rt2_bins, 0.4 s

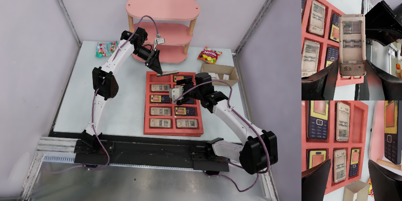R 297 -122 177, 46 68 -57, 71 11 70, 68. L 367 -18 225, -28 -89 -36, -65 -10 75, 47. Camera -199 10 946, 47 1 -88, 6 -100 2

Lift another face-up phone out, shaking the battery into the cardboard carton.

0 129 163 108 118 183 120 81 145 141 110 137 84 121 241
